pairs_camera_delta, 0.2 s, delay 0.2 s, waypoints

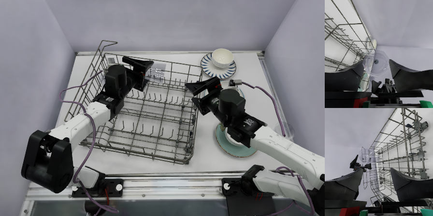R 117 -62 744, -38 -63 68, 38 56 74, 88. L -58 -155 785, 36 -66 66, 20 -64 -74, 73. Camera 856, 0 -50 -87

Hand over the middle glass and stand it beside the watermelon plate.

R: position x=-50 y=-28 z=-18 rotation rx=+3.7 ry=-7.0 rz=+7.4 grip=+1 | L: position x=+36 y=-11 z=-19 rotation rx=+6.6 ry=+13.5 rz=+2.7 grip=-25
